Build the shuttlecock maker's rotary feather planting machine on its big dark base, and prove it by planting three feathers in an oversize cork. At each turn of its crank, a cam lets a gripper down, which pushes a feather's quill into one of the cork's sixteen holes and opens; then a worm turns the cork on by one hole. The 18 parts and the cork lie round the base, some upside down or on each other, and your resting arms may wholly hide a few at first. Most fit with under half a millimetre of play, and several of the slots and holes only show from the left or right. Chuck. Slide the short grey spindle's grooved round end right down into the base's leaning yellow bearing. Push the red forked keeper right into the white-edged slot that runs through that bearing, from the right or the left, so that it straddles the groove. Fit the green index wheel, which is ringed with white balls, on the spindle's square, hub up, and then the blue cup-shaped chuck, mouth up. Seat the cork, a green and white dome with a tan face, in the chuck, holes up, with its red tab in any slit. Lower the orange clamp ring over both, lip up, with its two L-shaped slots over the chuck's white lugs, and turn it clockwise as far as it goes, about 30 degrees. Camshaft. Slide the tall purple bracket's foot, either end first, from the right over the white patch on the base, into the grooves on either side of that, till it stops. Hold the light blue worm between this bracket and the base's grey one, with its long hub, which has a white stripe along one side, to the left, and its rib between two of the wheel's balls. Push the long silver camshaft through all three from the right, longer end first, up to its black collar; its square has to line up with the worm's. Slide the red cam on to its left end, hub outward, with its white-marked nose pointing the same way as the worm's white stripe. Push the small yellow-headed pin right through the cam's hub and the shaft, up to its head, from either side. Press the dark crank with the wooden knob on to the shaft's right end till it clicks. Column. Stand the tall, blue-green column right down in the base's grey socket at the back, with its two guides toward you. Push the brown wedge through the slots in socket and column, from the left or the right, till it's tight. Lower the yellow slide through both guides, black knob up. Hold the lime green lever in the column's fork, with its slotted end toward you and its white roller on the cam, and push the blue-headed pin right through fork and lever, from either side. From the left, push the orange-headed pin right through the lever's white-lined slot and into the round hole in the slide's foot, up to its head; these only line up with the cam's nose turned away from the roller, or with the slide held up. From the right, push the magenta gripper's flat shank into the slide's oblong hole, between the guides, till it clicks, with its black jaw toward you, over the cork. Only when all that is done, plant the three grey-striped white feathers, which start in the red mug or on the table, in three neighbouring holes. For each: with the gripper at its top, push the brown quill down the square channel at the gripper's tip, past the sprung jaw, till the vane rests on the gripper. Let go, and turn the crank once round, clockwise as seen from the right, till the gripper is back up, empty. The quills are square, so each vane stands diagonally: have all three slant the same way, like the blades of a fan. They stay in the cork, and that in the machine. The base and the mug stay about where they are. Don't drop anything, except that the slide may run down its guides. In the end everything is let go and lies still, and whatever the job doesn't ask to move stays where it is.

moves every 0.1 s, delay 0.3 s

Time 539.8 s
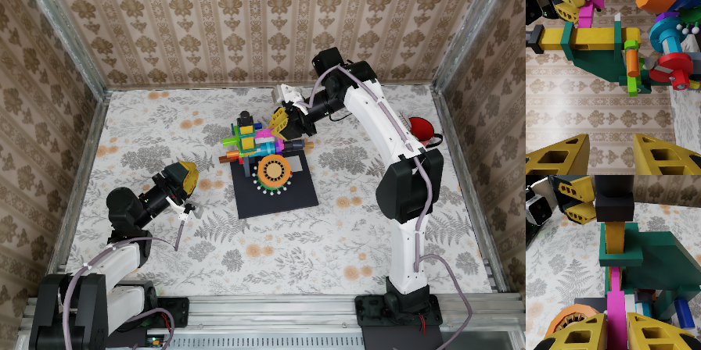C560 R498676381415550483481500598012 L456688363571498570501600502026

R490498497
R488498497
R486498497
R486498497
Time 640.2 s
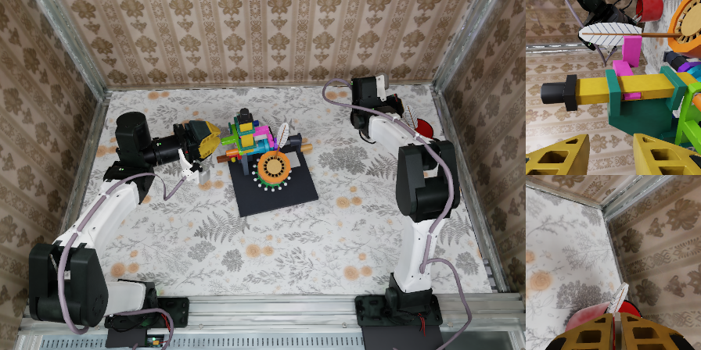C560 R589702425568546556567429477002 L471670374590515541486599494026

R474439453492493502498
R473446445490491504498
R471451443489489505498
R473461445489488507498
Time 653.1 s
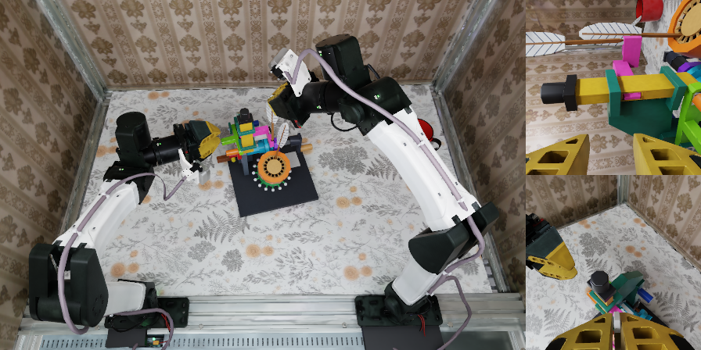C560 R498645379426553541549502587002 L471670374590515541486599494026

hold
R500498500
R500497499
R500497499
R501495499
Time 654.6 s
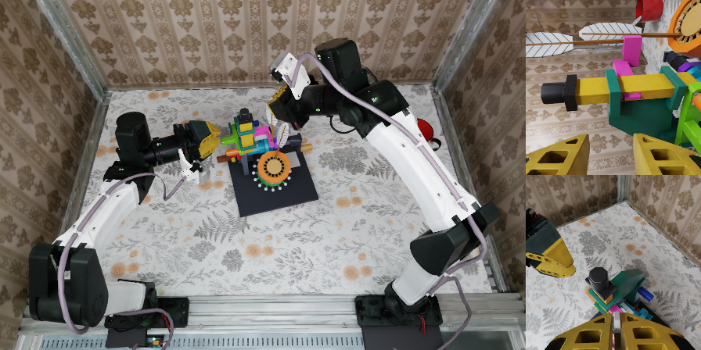C560 R498648379426553541549501587003 L471670374590515541486599494026

R502507498
R502505498
R502506498
R502507498
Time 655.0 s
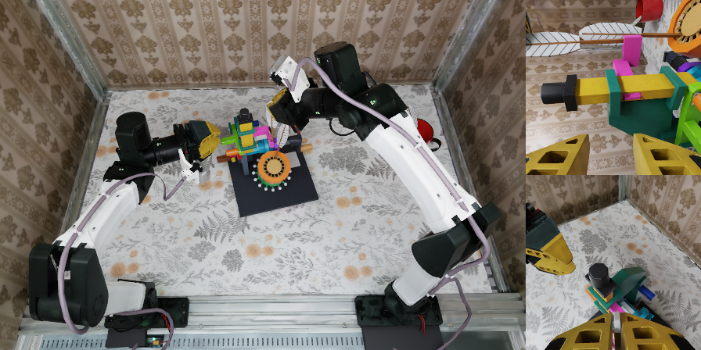C560 R497650379426553540549501587003 L471670374590515541486599494026

R501509499
R501510499
R501508499
R502508498
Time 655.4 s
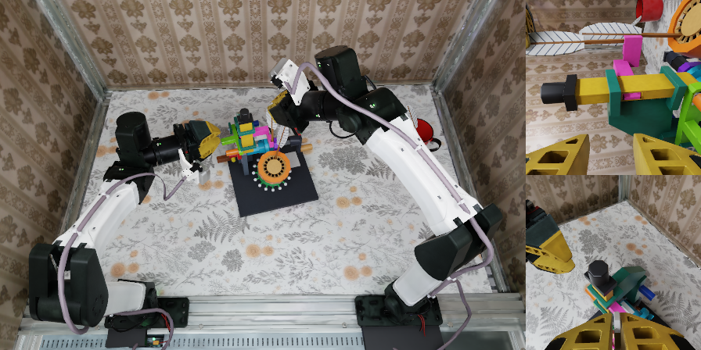C560 R498651378425553541548501587003 L471670374590515541486599494026

R502508498
R502507498
R501508499
R501509499
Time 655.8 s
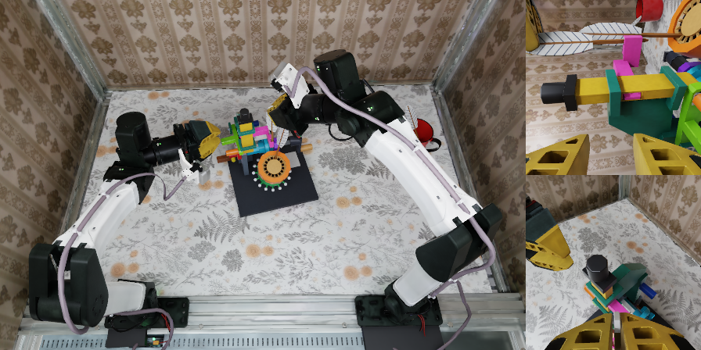C560 R498654378425553541548501588003 L471670374590515541486599494026

R502508499
R502508498
R502508498
R502507498
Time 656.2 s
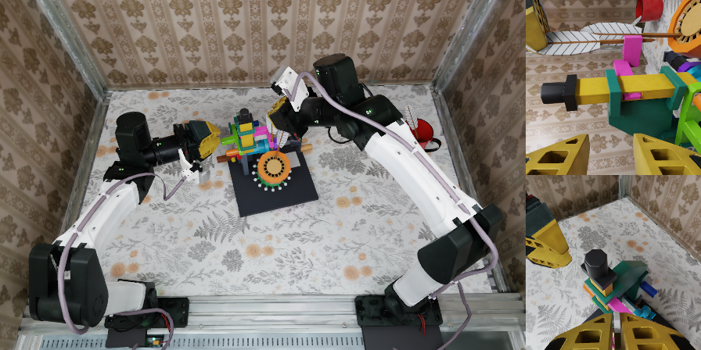C560 R497656378425553541548501588003 L471670374590515541486599494026

R502508498
R501509499
R502508499
R502509499
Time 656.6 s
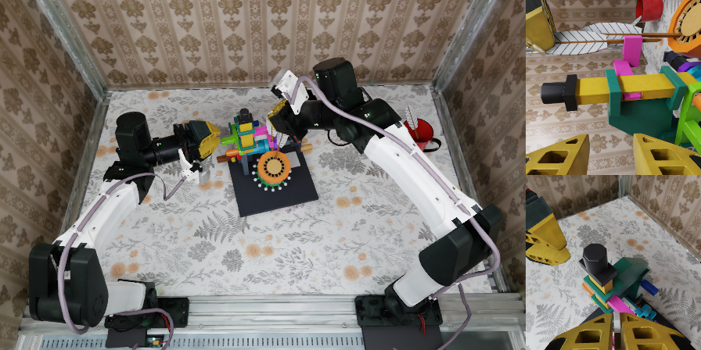C560 R498658378425553541548501588003 L471670374590515541486599494026

R502509498
R502508498
R502508498
R502509498
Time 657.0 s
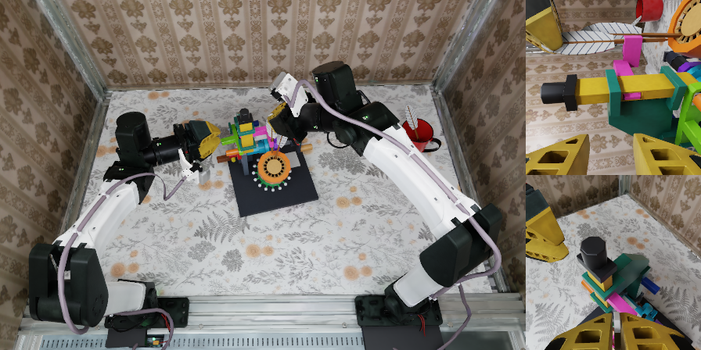C560 R497660379425553541548501588003 L471670374590515541486599494026

R502508498
R502508498497501499500
R503509498496501498500
R503512497495501497500
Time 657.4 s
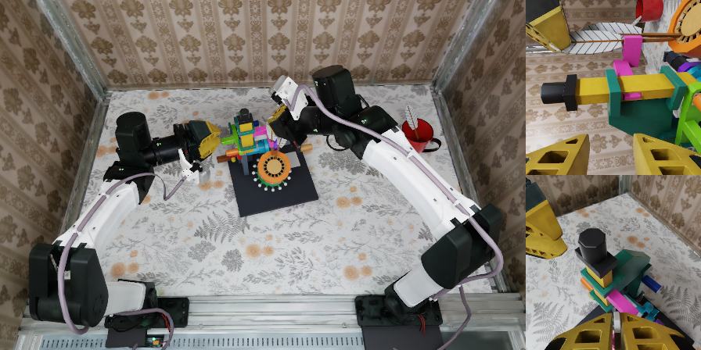C560 R498662378425553541548501588003 L471670374590515541486599494026

R504514497494501497500
R504517496493501496500
R505520496492502495500
R506523495491502495500
R506525494491502494500
R506525494491502494500
R506525495491502494500
R506522496492502495500
R505519496493502496500
R505516496494501496500
R504513497494501497500
R503510497495501498500
R502507498496501498500
R502504498497501499500
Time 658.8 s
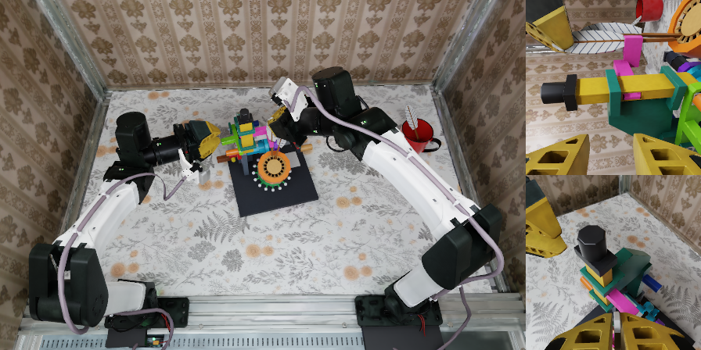C560 R498663378425552541548501588003 L471670374590515541486599494026

R501501499498501500500
R501501499
R501501499
R502501499
R502502499
R501502499
R501501499
R501501499
R501501499
R501501499
R501501499
R501501499
R501502499
R501501499
R501501499
R501501499
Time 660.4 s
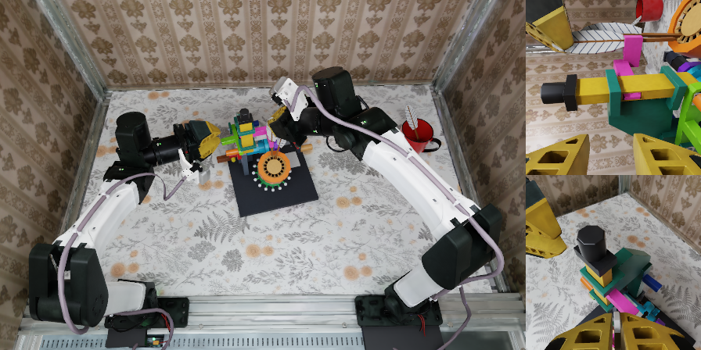C560 R498663378425552541549501587003 L471670374590515541486599494026

R501501499
R501501499
hold
R501501499
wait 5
R500501498500499500514
R499500497499499500512
R505495494500498500507
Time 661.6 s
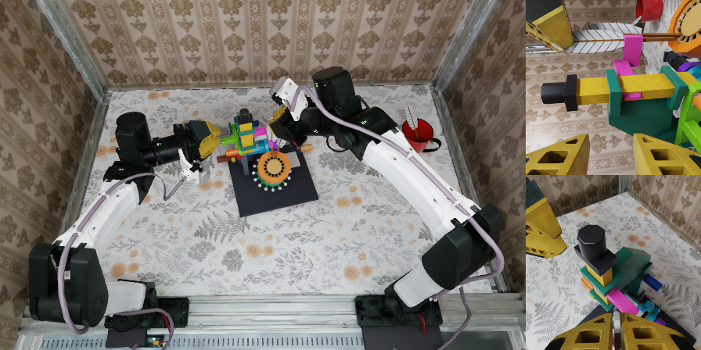C560 R498663378425553541549502587003 L471670374590515541486599494026

R511487492502498501500
R517481488503497501500
R519477485505495502500
R525474487511490501506
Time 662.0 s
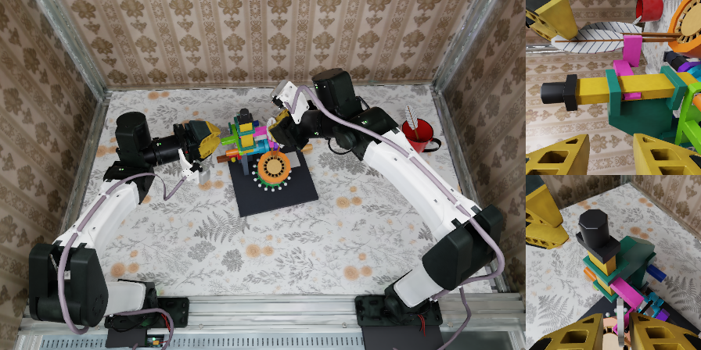C560 R499665376427556538549504587015 L471670374590515541486599494026

R530474489516486500506
R522480494515487499500
R512490502516487499510
R503498510517486499510
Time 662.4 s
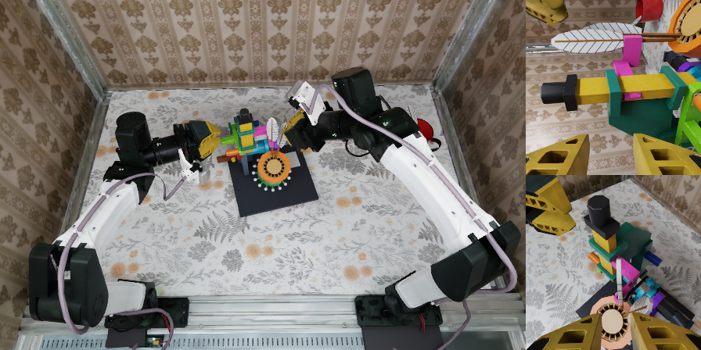C560 R508660372427557538548504588019 L471670374590515541486599494026

R503502517519486499505
R505506522520487499500
R505516529522486498509
R505523535524484497509
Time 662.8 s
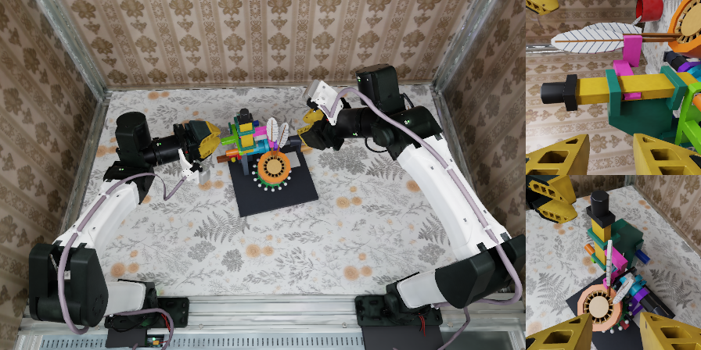C560 R515658372425555537540494591029 L471670374590515541486599494026

R503524534522485498505
R503529535523485498500
R504530533524484498500
R504527531524485498500
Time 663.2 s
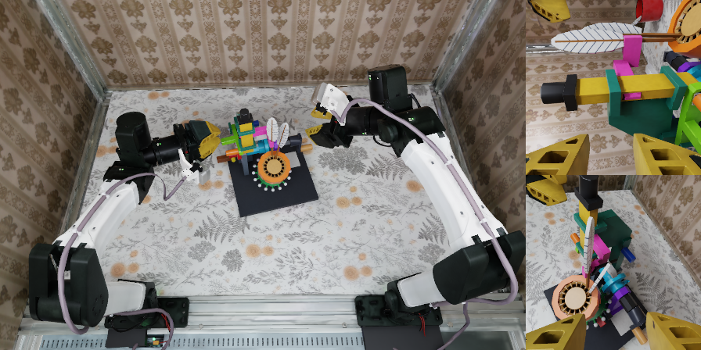C560 R520663377423552537532480593038 L471670374590515541486599494026

R505531531524486498500
R506533529525485498500
R506532527524486499500
R507534526525486499500
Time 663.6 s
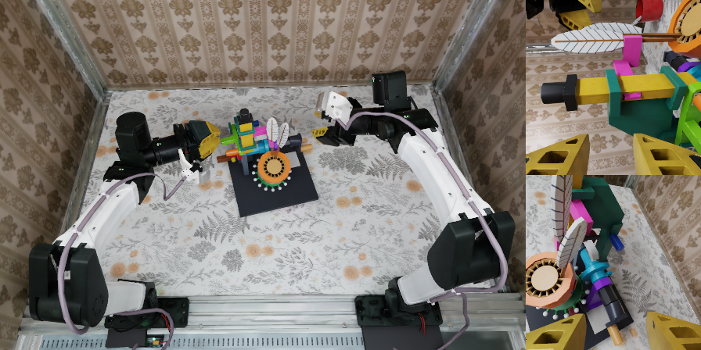C560 R524672384422550537522467592038 L471670374590515541486599494026

R508536523526486499500
R506532520524487499500
R508535518525487498500
R508536517527486498500
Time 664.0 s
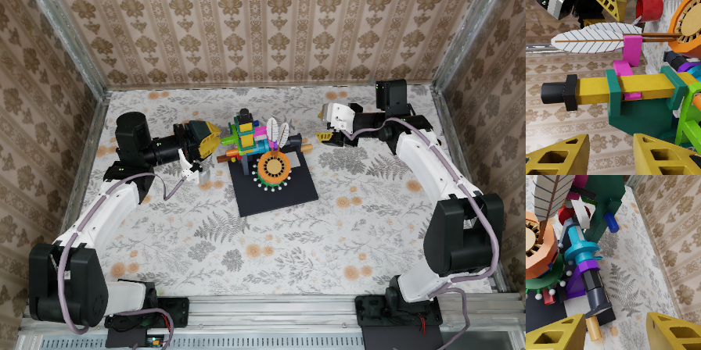C560 R528683390420547537512452587038 L471670374590515541486599494026

R507533514524488499500
R508536512525488499500
R508537509526487498500
R505530507523489499500
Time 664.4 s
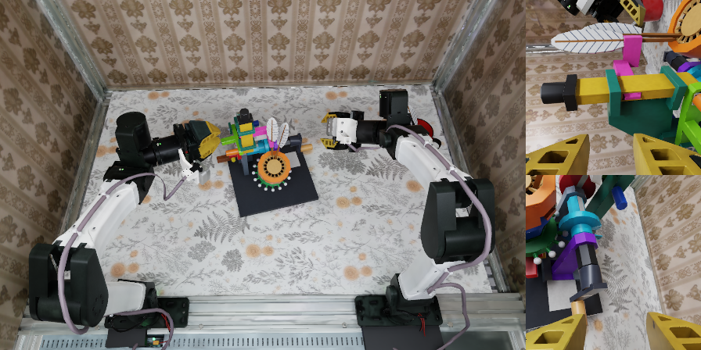C560 R532694394418543537503438579038 L471670374590515541486599494026

R506533506523489498500
R505533504523489498500
R504530503520491499500
R500530502517492499500
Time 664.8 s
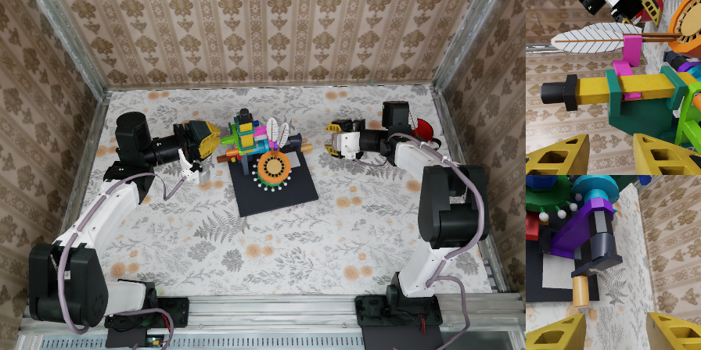C560 R535705396416539537496427568038 L471670374590515541486599494026

R496525502515493499500
R494523503514493499500
R494523501511494500500
R494520499509495500500
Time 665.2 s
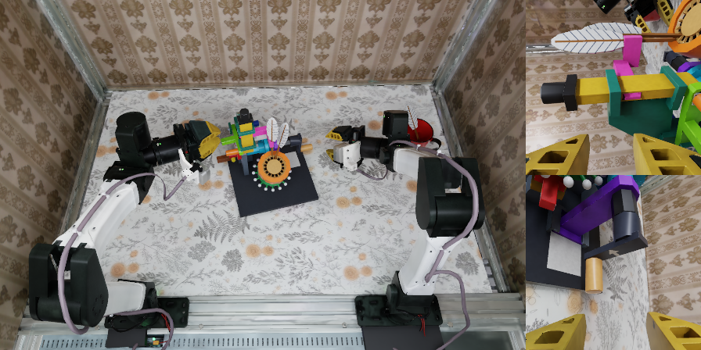C560 R537713397415536538491419557038 L471670374590515541486599494026

R492516498506495501500
R490513499504496501500
R488513499503496501500
R486514499501496502500
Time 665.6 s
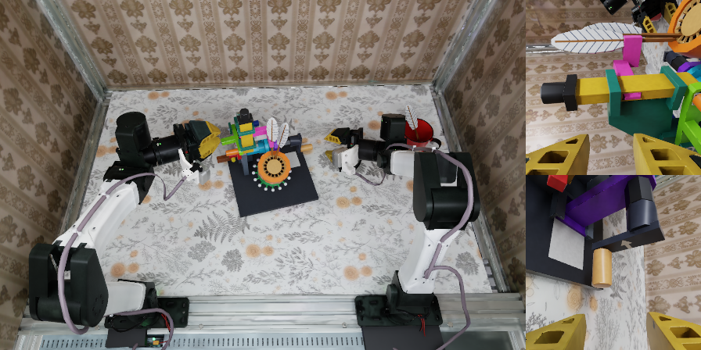C560 R537717399414535538489415551038 L471670374590515541486599494026

R486514500501497502500
R489513501
R491510501
R494509501
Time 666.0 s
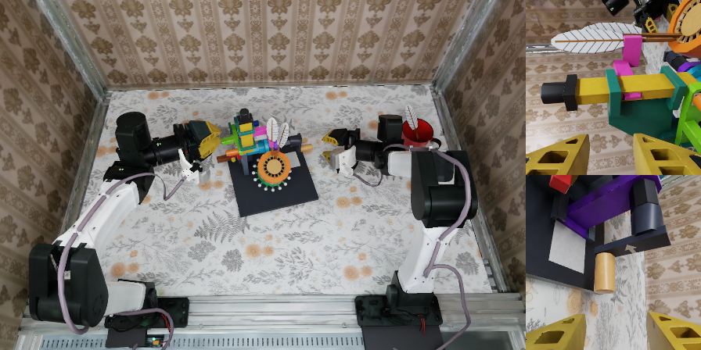C560 R535718399414534537488415551038 L471670374590515541486599494026

R495510500
R495510500
R495510500
R496509499
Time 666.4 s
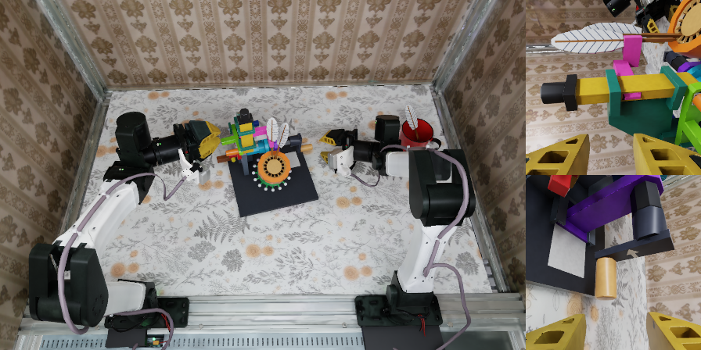C560 R534718399413534537488415551038 L471670374590515541486599494026

R497505499
R499502498
R499501498
R499501498
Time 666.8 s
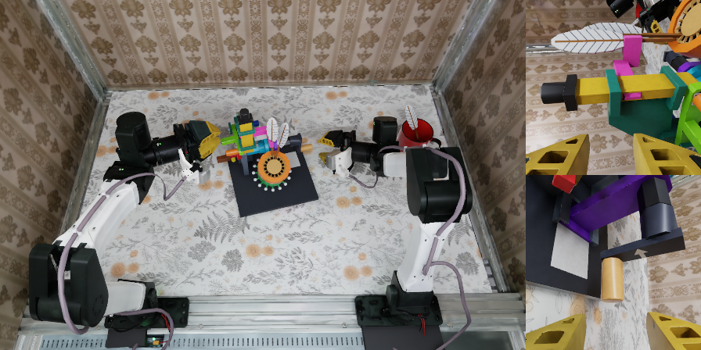C560 R533721399413533536488414550038 L471670374590515541486599494026

hold
hold
R492503504
R486504509500501500500
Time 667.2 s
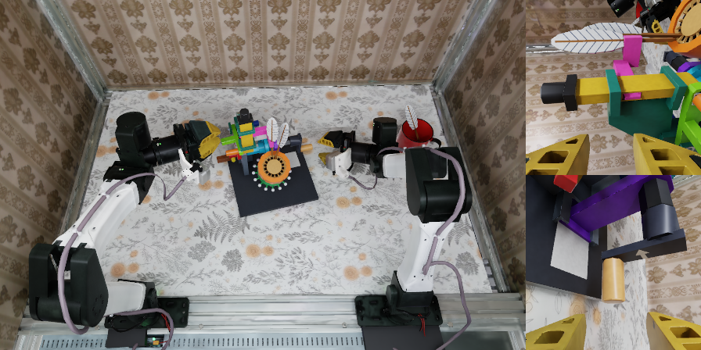C560 R533721399413533537488413549038 L471670374590515541486599494026

R485503510
R487500513502502500500
R491497516504503499500
R493497517504503499500
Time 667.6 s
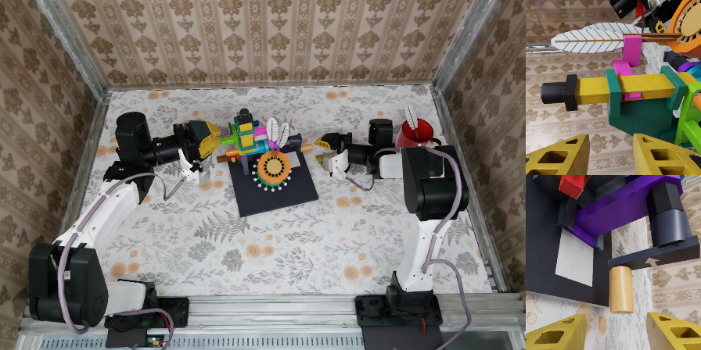C560 R529723398412533534488415551038 L471670374590515541486599494026

R493496517504503499500
R493496516504503499500
R494497516503503499500
R494497515503503498500
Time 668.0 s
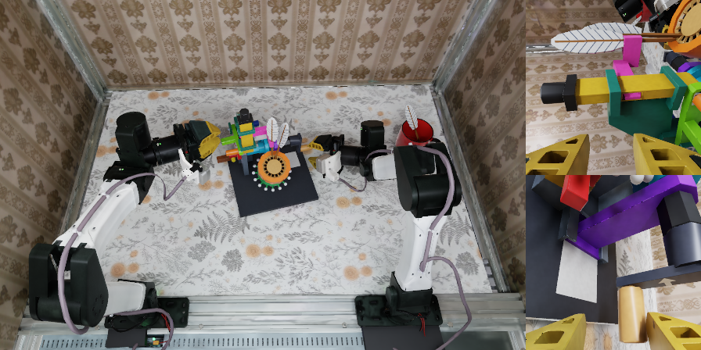C560 R525725398411532533488415551038 L471670374590515541486599494026

R496497515503503498500
R499496513503503498500
R502496512503503498500
R503495511503504498495
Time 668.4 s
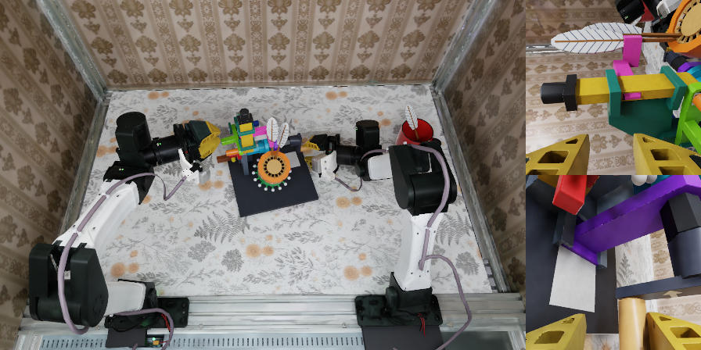C560 R522726399411531532488415551038 L471670374590515541486599494026

R503495512503504498495
R503496511502504498494
R503497510501504498494
R504497510501504498494
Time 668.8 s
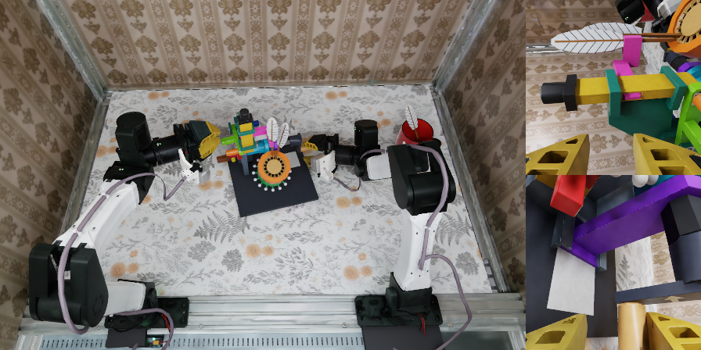C560 R522726399411531532488414550035 L471670374590515541486599494026

R504499509501503498494
R503499507501503498494
R502499504500501499494
R501499502500500500494
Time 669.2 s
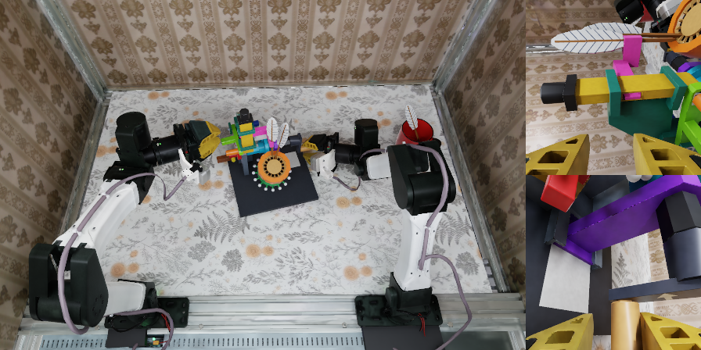C560 R522725401411531534488414549027 L471670374590515541486599494026

R501499500500500500494
R501500499500500500494
R501500499500500500494
R501500499500500500495
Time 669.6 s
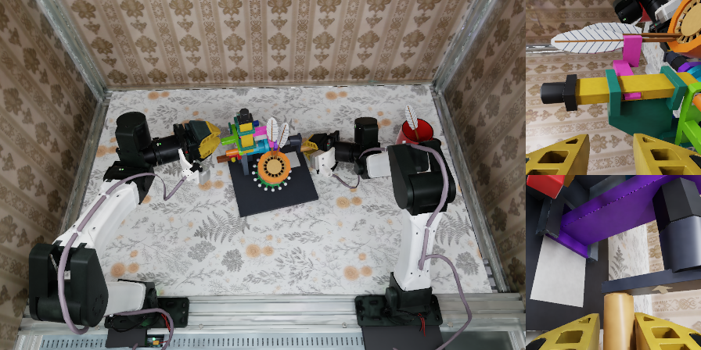C560 R522725402412532536488414549019 L471670374590515541486599494026

R500500499500500500495
R500500499500499500507
hold
hold
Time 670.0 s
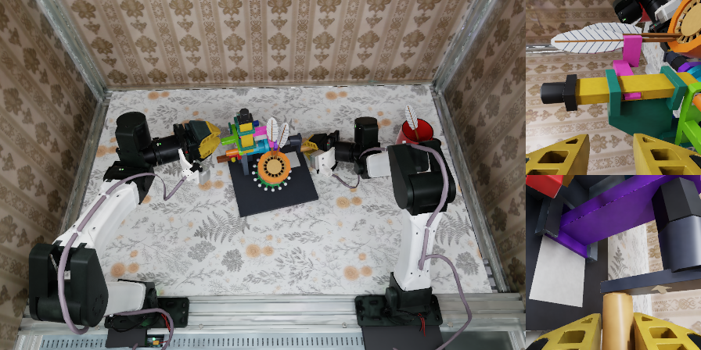C560 R522725402412532536488414549018 L471670374590515541486599494026

hold
hold
hold
hold
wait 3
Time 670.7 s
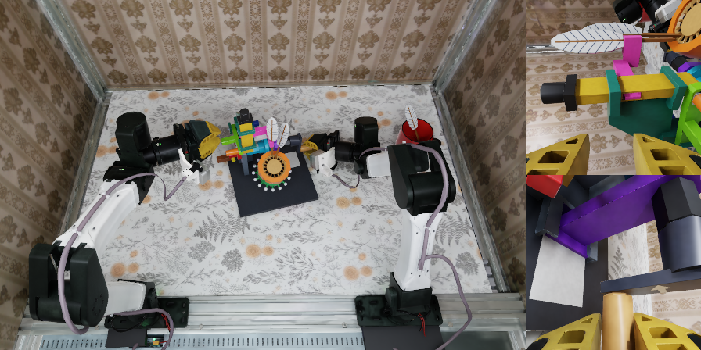C560 R522725402412532536488414549018 L471670374590515541486599494026

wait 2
R499500497
R499500496499498501500
R500498493500499501500
R501498491
R501498491
R503497488
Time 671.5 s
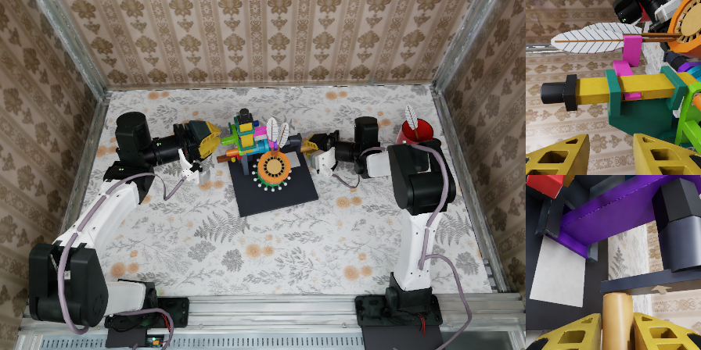C560 R522725402412532535488414549018 L471670374590515541486599494026

R504496486
R503496486
R503495486
R503495486
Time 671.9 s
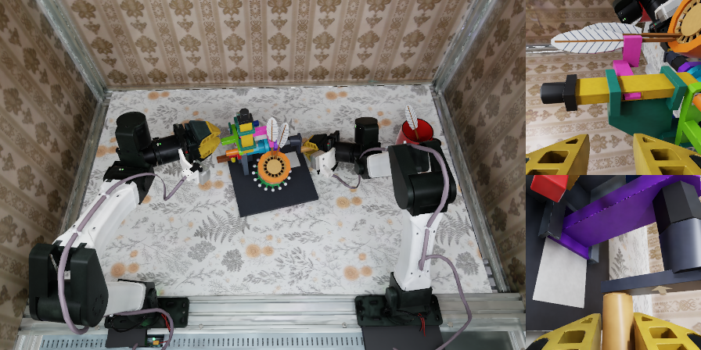C560 R523725401412532535488414549018 L471670374590515541486599494026

R503495486
R503494487
R502494487
R502494488500500500500
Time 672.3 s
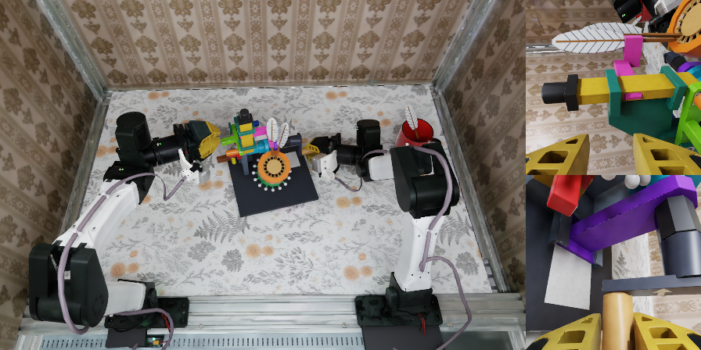C560 R523724399412532534488414549018 L471670374590515541486599494026

R503493488
R503492488
R502492488
R502491489
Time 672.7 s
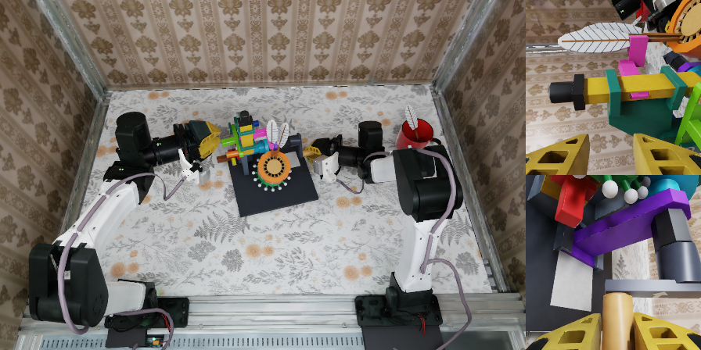C560 R524723397412532534488414549018 L471670374590515541486599494026

R502491489
R502491490
R502489490
R502489491
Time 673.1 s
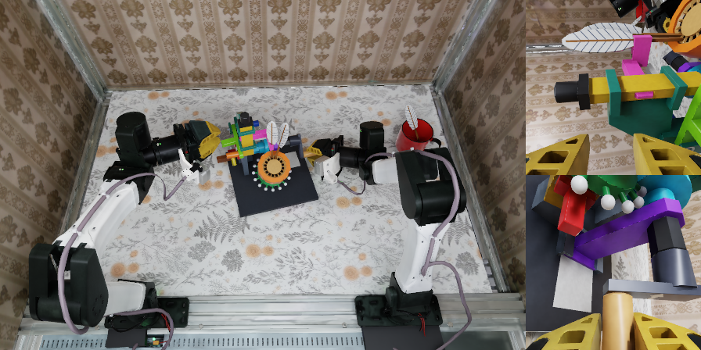C560 R524721395412532534488414549018 L471670374590515541486599494026

R502488491
R502487492
R502487493
R501486494
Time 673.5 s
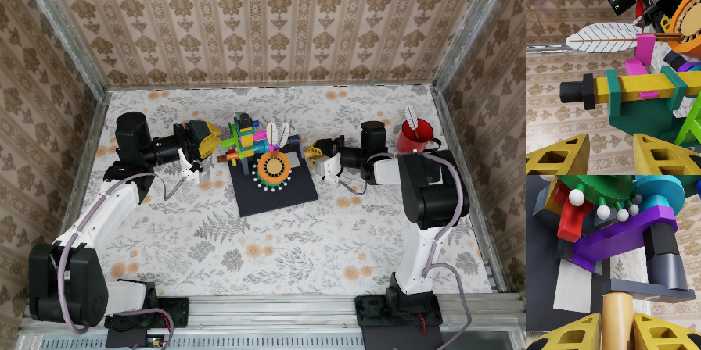C560 R524719394412533534488414550018 L471670374590515541486599494026

R501485495
R501484496
R501482497503501501500
R501484497503501501500
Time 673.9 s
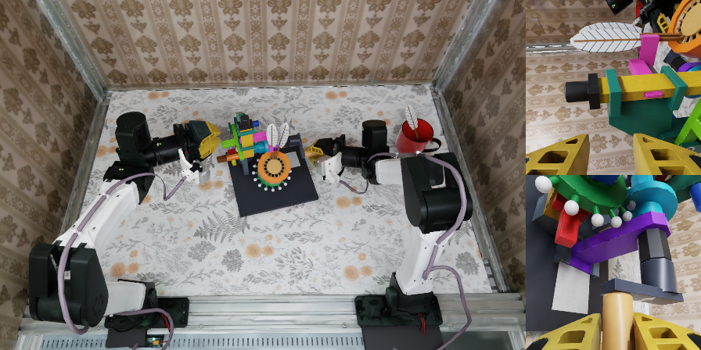C560 R525717393412533534487415551018 L471670374590515541486599494026

R501483498504501501500
R501483499503501501500
R501482500504501501500
R501483500504501501500
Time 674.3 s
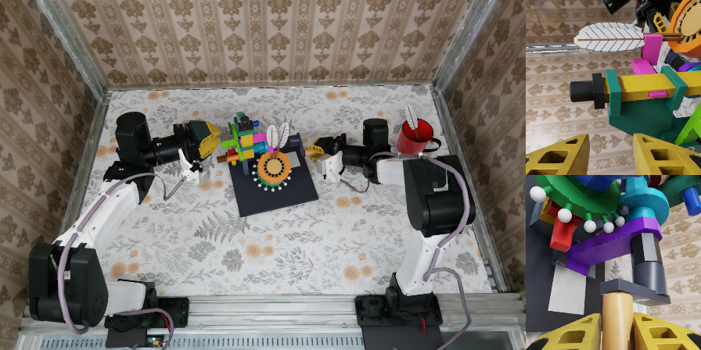C560 R525715392412533534487415550018 L471670374590515541486599494026

R500481502504501501500
R500481502503501501500
R500481503504501501500
R500482503504501501500
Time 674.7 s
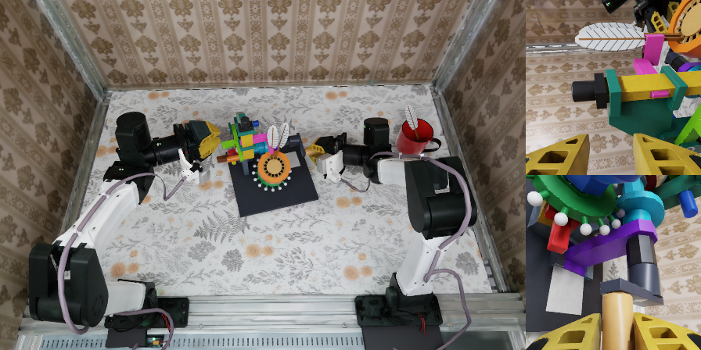C560 R525714392412533534487415550018 L471670374590515541486599494026

R500482503504501501500
R500483503504501501500
R500483503504501501500
R500485503504501501500
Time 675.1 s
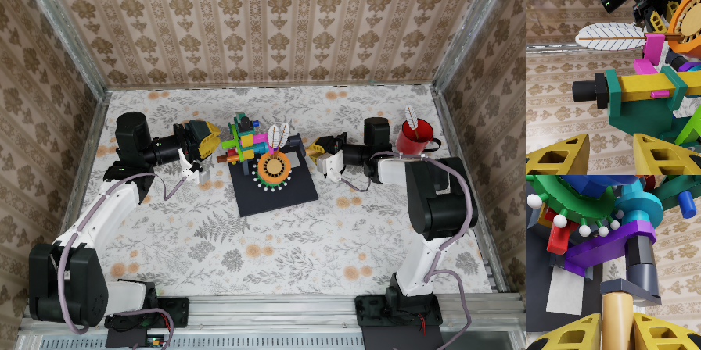C560 R525714392412533534487415551018 L471670374590515541486599494026

R500490503
R500494503
R500496502
R500496502
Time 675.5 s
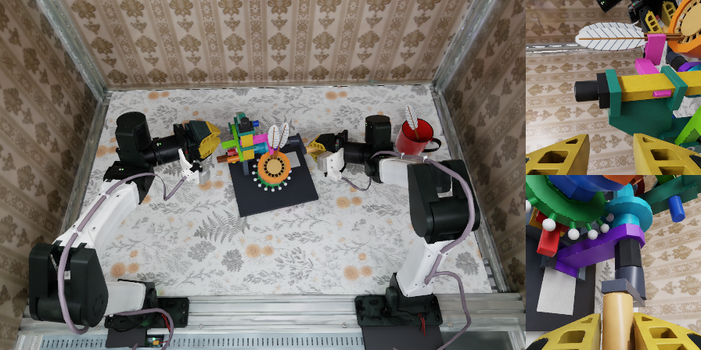C560 R525711392412532535488413549018 L471670374590515541486599494026

R500496502
R500497502
R500497502
R500498502
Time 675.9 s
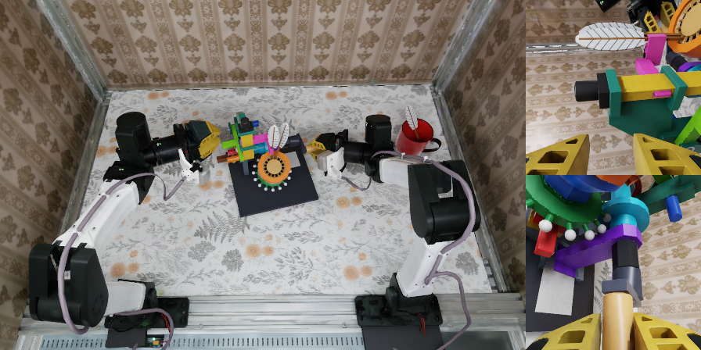C560 R525710392412532535488414549018 L471670374590515541486599494026

R500498502
hold
hold
hold
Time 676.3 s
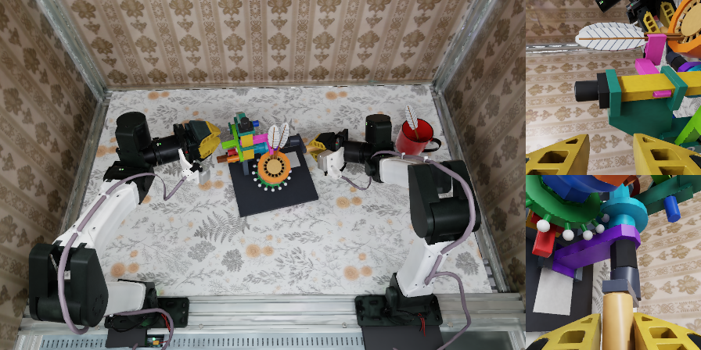C560 R525710392412532535489413549018 L471670374590515541486599494026

hold
hold
hold
R501499500
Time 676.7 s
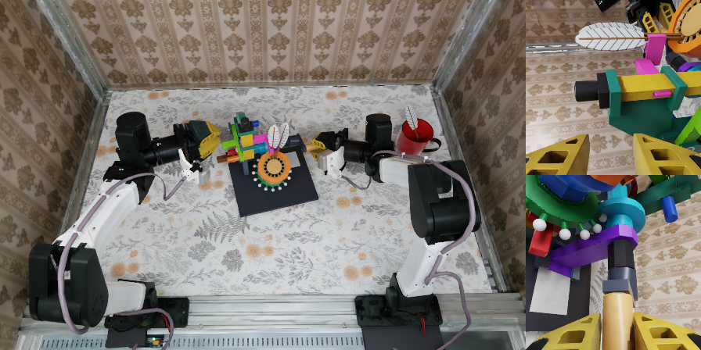C560 R525709393412531536489413548018 L471670374590515541486599494026

R501498500
R501496501
R501494502
R500493503
R500494503
R499496502497500499500
R499499500496500499500
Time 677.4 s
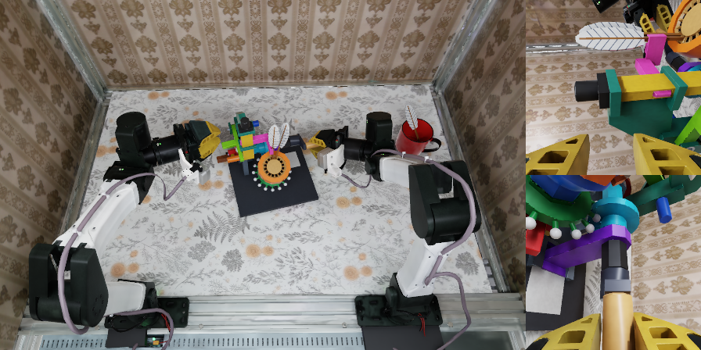C560 R525707394412530536489412546018 L471670374590515541486599494026

R499500501496500499500
R500499503496501499500
R500499503497501499500
R500499505497501499500
